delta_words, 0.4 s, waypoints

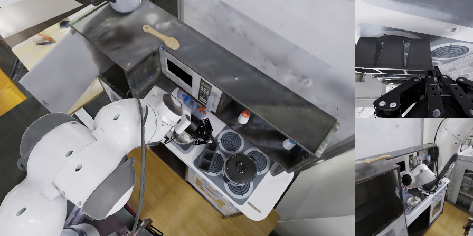R 147 890 340, 75 57 -33, 41 -1 91, 8. Camera 952, 0 89 45, 100 0 0

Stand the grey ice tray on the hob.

R right 1 down 4 away 6 ccw 1 close 8
